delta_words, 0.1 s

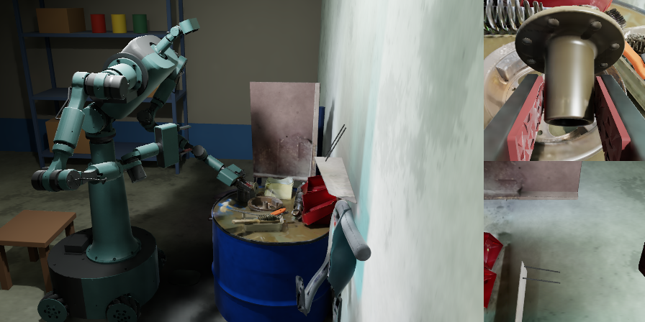R -211 505 1636, 65 0 76, -2 -100 1, 85. L 38 806 1845, 81 43 -39, -38 -12 -92, 23. Camera 910, 0 34 94, 100 0 0

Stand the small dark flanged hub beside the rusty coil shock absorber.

R right 0 open 1 L right 45 up 18 away 2 tipnear 1 cw 3 tipleft 1 close 23
